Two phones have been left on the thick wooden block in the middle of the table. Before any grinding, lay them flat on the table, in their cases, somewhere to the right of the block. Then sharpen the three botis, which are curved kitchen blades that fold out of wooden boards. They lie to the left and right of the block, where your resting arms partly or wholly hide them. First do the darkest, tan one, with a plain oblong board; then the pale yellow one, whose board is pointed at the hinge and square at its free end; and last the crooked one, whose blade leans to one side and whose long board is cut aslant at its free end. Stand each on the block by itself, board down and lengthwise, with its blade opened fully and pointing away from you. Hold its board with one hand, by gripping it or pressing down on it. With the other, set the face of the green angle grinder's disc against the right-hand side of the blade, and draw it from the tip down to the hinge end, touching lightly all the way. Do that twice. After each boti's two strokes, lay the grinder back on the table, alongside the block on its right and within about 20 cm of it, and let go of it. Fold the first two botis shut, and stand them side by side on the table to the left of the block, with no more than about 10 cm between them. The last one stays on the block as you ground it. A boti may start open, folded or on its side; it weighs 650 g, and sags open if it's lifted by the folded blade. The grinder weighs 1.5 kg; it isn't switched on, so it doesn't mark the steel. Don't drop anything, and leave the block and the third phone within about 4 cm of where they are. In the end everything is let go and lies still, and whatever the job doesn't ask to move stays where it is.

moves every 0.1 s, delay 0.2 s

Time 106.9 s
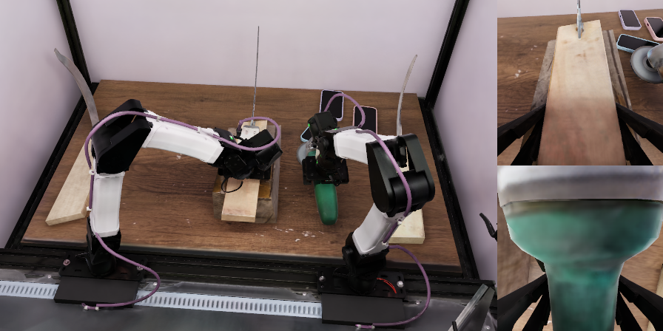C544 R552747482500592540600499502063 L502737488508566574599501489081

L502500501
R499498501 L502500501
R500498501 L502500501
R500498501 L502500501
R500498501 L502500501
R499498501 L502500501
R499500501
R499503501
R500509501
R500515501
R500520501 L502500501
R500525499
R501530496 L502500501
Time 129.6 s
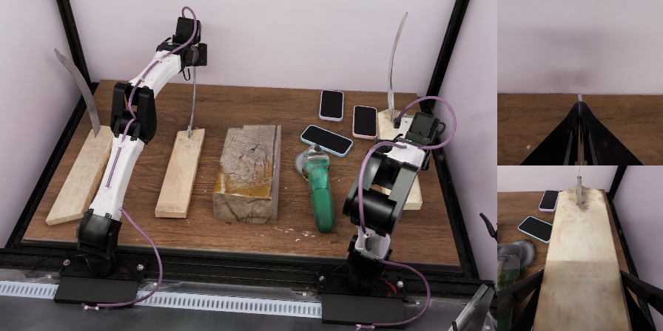C544 R598729491509565576599500488084 L461719591506552585600499493003

R472455519518507498490 L499482473510499501498
R484460517517507498490 L499486477507499502498
R483463516516508499490 L500486475507499503498
R480466516515508501490 L501486473509498504498
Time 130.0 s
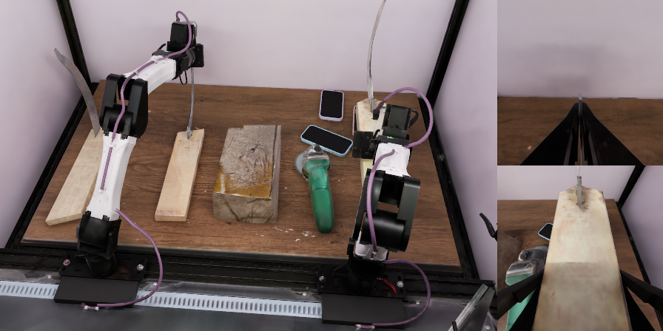C544 R584723493506562578600501491084 L459714587508542590600496493003

R473466516515510502490 L502483467511498504498
R480465516516508501490 L504488471507498505498
R479464516517509502490 L505495470506499506498
R480463517517510502490 L504498469506499506498
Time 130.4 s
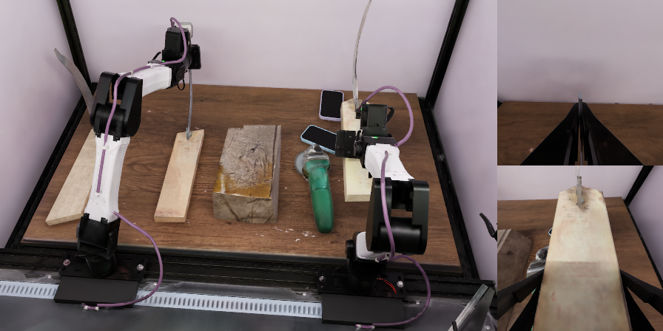C544 R573724493505563577600503491084 L458709582508530595600495493003

R475463518517513503490 L501500463507498506498
R482462519517511503490 L502506469503498506498
R480463521517511503490 L504513469502498507498
R480462523516513503490 L504518467501498508498
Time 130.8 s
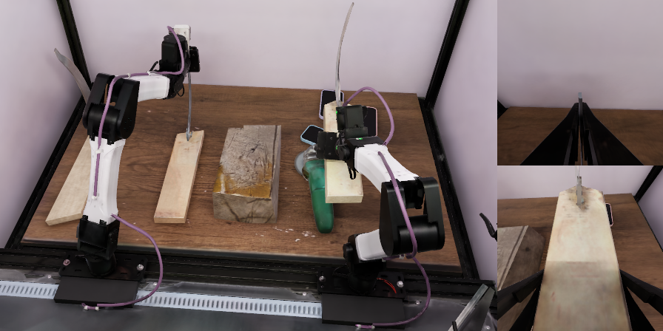C544 R561725492503564577600505492084 L458703575508516598600495493003

R473461524517514503490 L503521462502498508498
R479457525518512504490 L503525469498498508498
R477452526519512505490 L503530470497498509498
R477451527519514505490 L504534468497498509498
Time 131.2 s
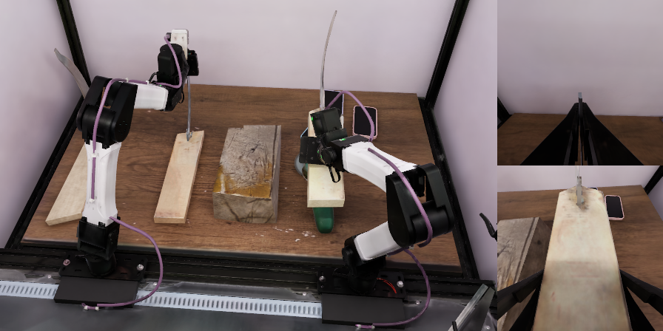C544 R550728490504567574600504492084 L457698567507502600600496493003

R471451528519515504490 L503535463500498509498
R463454527518513504490 L503533461502498508498
R461457525518513504490 L504534462502498509498
R465459524517514504490 L504535464501498509498
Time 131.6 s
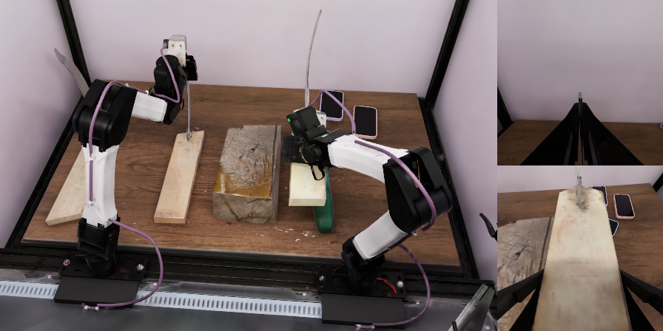C544 R539727491503567574599505491084 L457694559507487599600497493003

R467460524517515503490 L504537463498498509498
R468459524518515503490 L504539462495498509498
R469459524518515503490 L504540463492497509498
R468460524518515502490 L503543461488497509498
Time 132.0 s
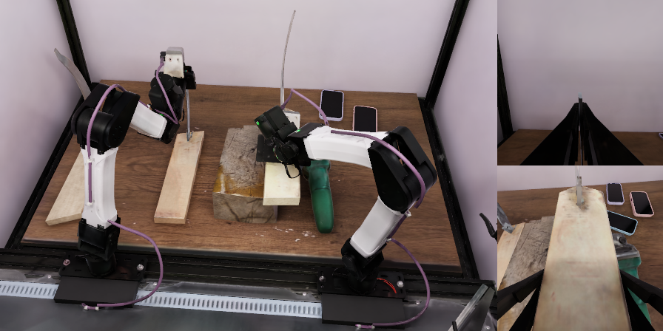C544 R524727490501568573599507492084 L457690548507470595600498492003

R467462524518515502490 L502545459484497509498
R475463523518514501490 L501546466482496508498
R481467522518514501490 L501549465481496508498
R488470521517513500490 L500552465480496509497
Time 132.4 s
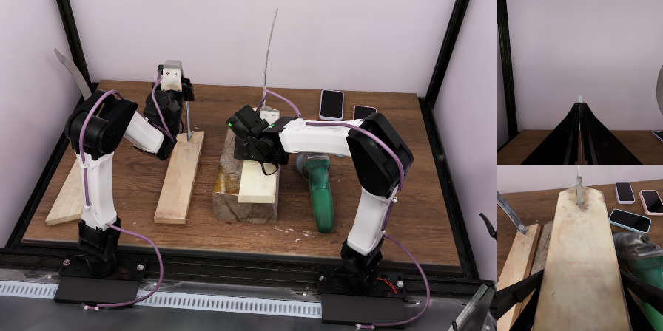C544 R510726491502568573599508491084 L456690534507465594600499492003

R494470523518514500490 L500552469480497509498
R498473524518513500490 L500554466480497509498
R500475523518513500490 L499556466480496509497
R502473523519512500490 L499556471480496509497
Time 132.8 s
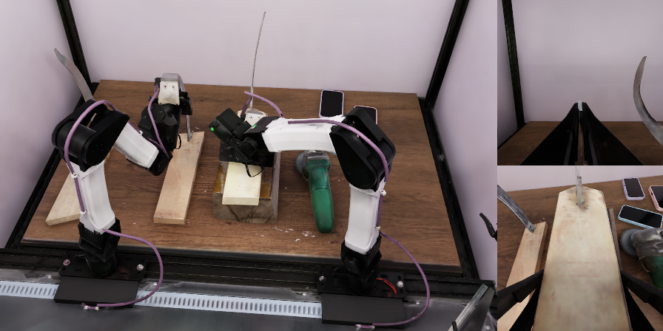C544 R502728491502569573599508490084 L456692522507468595600499492003

R503476524519512500490 L499554474481496509498
R503478524520511500490 L499553479481496509498
R505485522517510499490 L499530486488497504498
R507493518514509497490 L499513491494498500498
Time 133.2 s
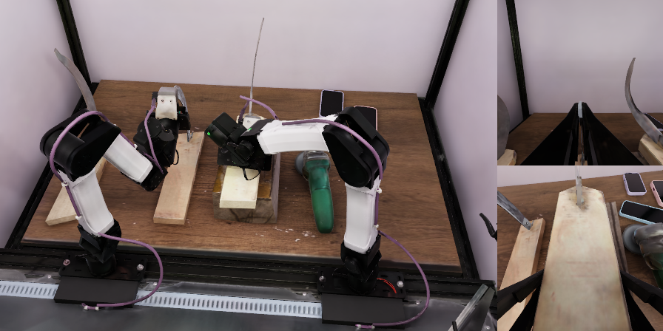C544 R501732491503570572599507488084 L456696512507472596600499492003

R511507509507507494490 L500510497495498501534
R514518502502504491490 L501512499494498501534
R513515502502504492490 L501509499495498501527
R513514501501504492490 L498479497505497495500
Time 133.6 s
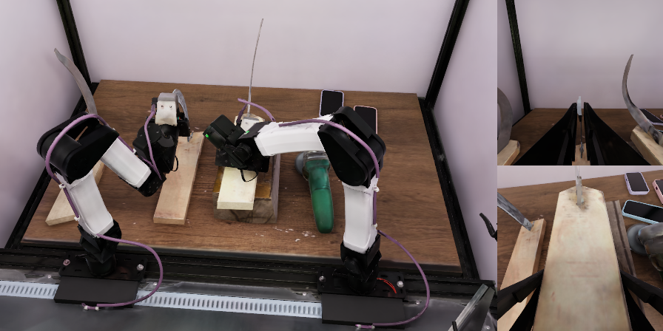C544 R500733492503569573599508488084 L456703510509480598600502492021

R513513502501504492490 L496464496511497491500
R513513502501504492490 L496459495513497490500
R513513501501504492490 L496459495513497490500
R513513501501504492514 L495460492509497491500
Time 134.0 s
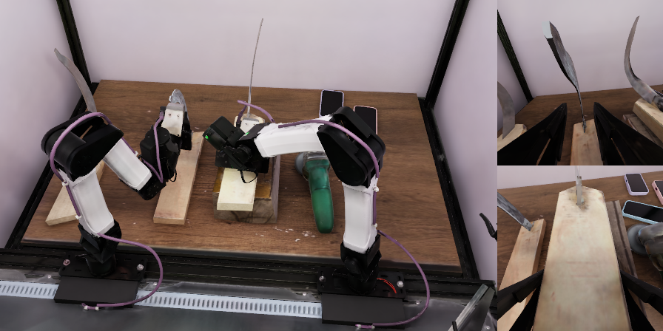C544 R500734492503568573599508488084 L457712511510492599599508490035

R513512501501504493505 L495466489503498493500
R513510501500503494505 L496472486492498496500
R512505501500503495500 L497482485482499499500
R512503501499502495500 L499487495473499502500
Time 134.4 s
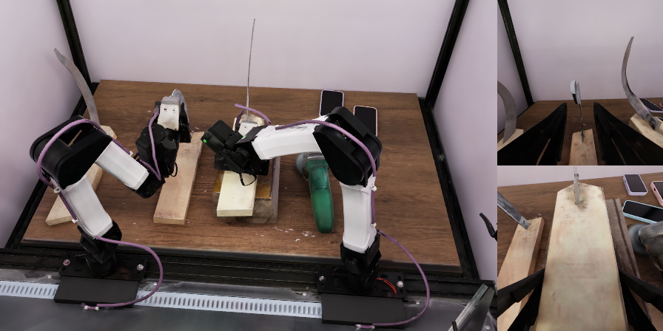C544 R500736492505567574599506488087 L456702508508484598600501492035

R511503501499502495500 L500495504467499506500
R511499500499502495500 L501505513462500510500
R511493500498501495500 L501511515459500511500
R510479500496500496500 L498514515459501511500
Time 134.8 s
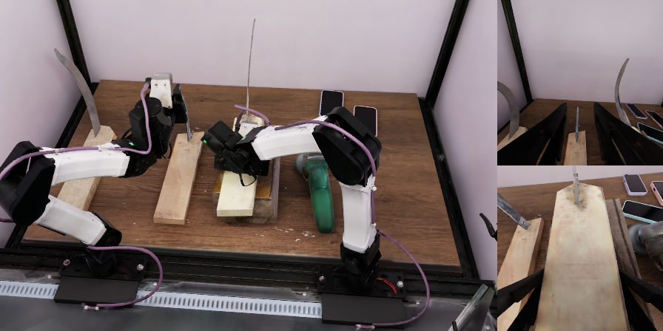C544 R500736492505567574599506487088 L456685505508496600599493492035

R509465501495499496500 L499512513460501509500
R510453500493498496500 L500520515461502508500
R506443500493497499500 L500525517462502506500
R512449497493495502500 L499538523463502505500
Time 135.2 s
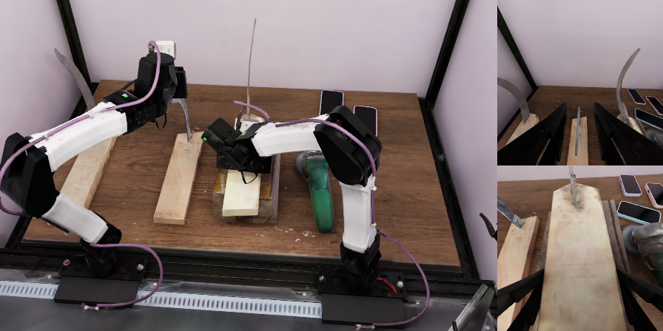C544 R503734492510570571599500486088 L457678511506526596600496494035

R521459494493493504500 L500544528465502504500
R530479489492491505500 L501549530470502503500
R529496486490489506500 L502549530474502501500
R526510483489488506500 L503546529479502500500
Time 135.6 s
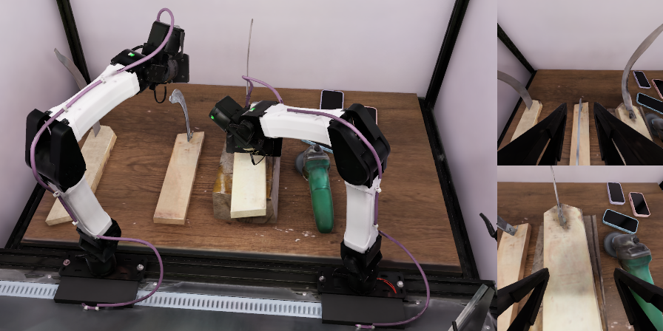C544 R511723494515572567598495483088 L457683520505554584600500495035

R508508487491488507500 L502531521486502499500
R504506490493487509500 L502527523488501498500
R504503493495487510500 L502527526488501498500
R513507493495487510500 L502530534487501498500
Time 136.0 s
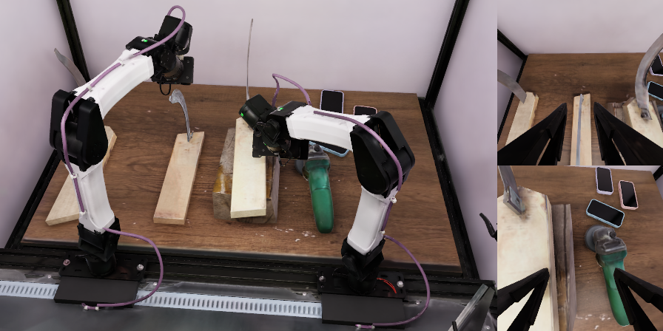C544 R526727490517578560598491484088 L458696528504570571600501494035

R505501496497488510500 L501529529488500499500
R503501497497487511500 L499524516491501500500
R503502498497486511500 L499512505495501500500
R510506497496487511500 L499502502
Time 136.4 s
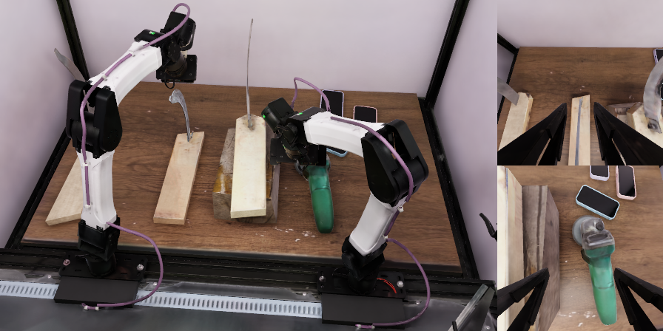C544 R537732487516583554598490486088 L458703536504577563600500495035

R503502498498487511500 L498500503
R496499501500486511500 L498499504
R491497502501486511500 L498499504
R493497503501487511500 L498499504
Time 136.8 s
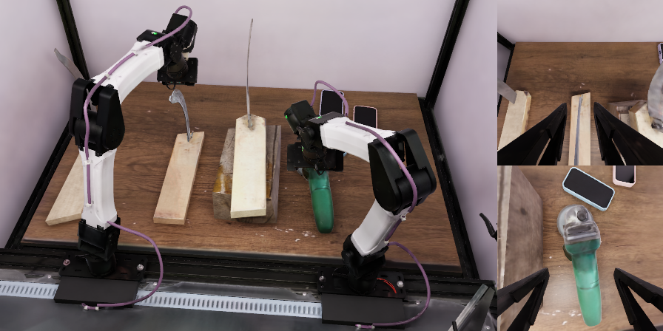C544 R548736485515587548599490488088 L459705536504579561600500494035

R492496504502488510500 L498500503
R488494505503488510500 L499502502
R485493506503488510500 L500503501
R484492507504489510500 L500503501
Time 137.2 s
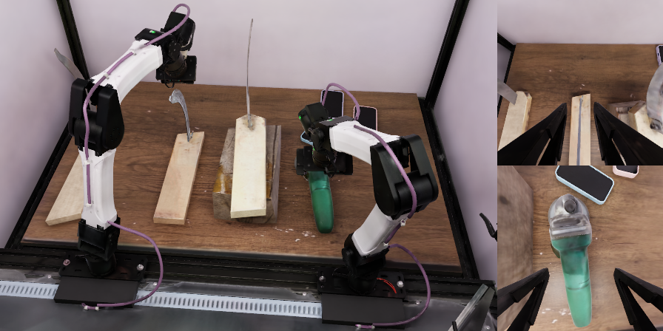C544 R553739483513589544599491491088 L458704537504579562600499494035

R485491507504489510500 L500503501
R485492507504490510500 L500503501
R486491507504490510500
R483490508505490510500
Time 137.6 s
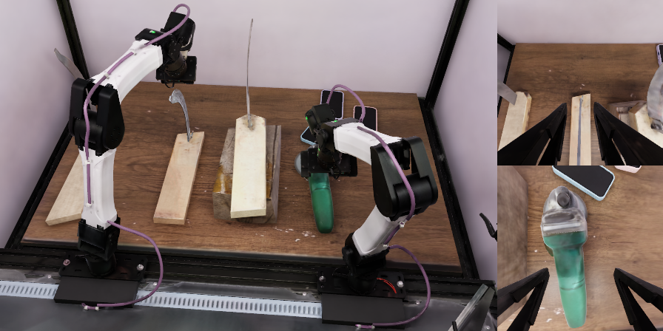C544 R556740483511590542599491493088 L458704537505579561600499494035

R480490508505490509500
R478489509506491509500
R477488510506491509500
R477488509506491509500
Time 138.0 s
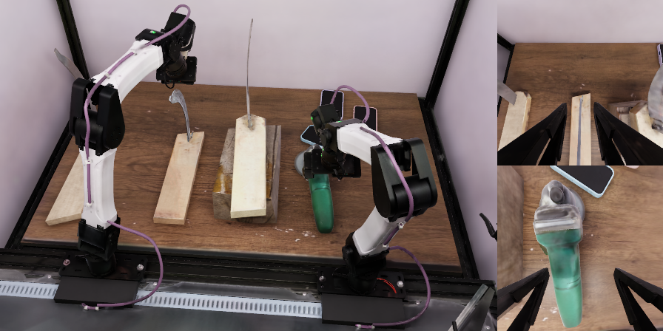C544 R557741482510591541599491494088 L458705537504579561600499494035

R478488509506491509500
R479489508506492509500
R483491506504494507500
R487495504502496505500
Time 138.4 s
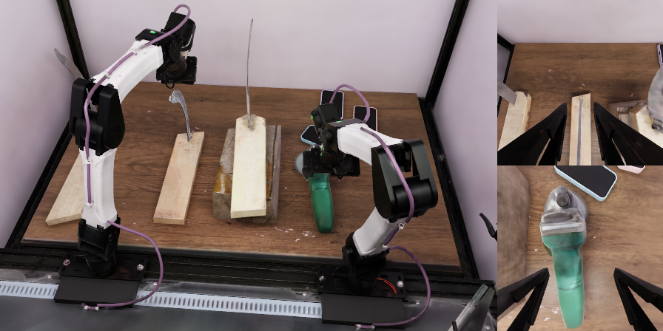C544 R556740483507590544600494496088 L458705537504579561600499494035

R492499502500498503500
R497499501
hold
hold
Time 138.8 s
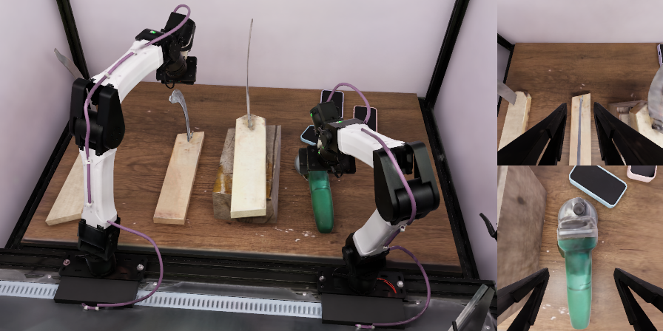C544 R552738484500589546600500501088 L458705537504579561600499494035

R502499501
R502499501
R501499501
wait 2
R501499501
R501499501
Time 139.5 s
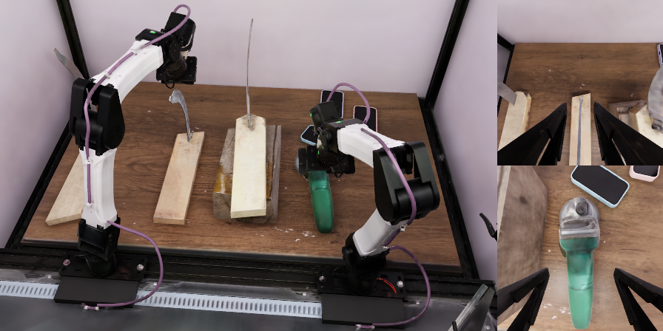C544 R551739484499589546600500501088 L458705537504579561600499494035

hold
hold
hold
L500505497500501500500
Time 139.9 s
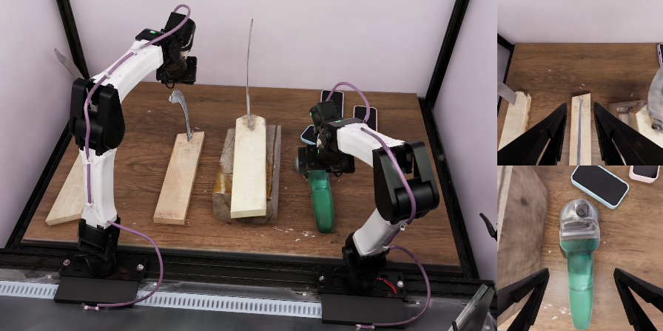C544 R551738485499589546600500501088 L458705537504579561600499494035

L500511493501502500500
L499522484502503500500
L498526475503504499500
L498518466506504498500
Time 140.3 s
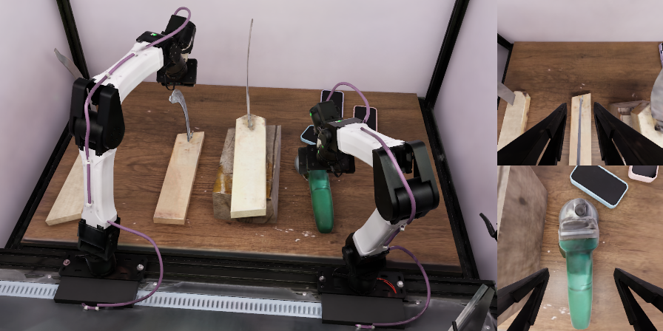C544 R552738484500589546600500501088 L458708537504580560600500494035

L498520461505503499500
L500517470503503501500
L500520471502502502500
L500522470503500502500
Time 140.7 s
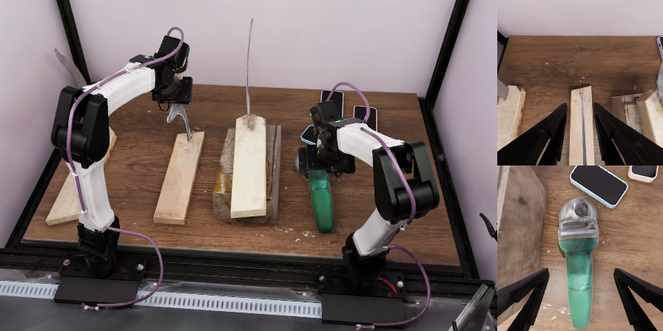C544 R552738484500589546600500501088 L456714527508576564600497491035

L499521474
L498527470
L498528473502499501500
L498524477
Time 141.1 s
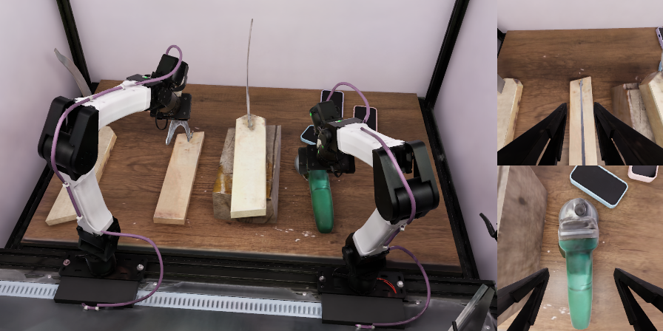C544 R552738484500589546600500501088 L456719519509575566599498489035

L498529476502499501500
L497529479504498501500
L497534478505498501500
L496536478505497501500
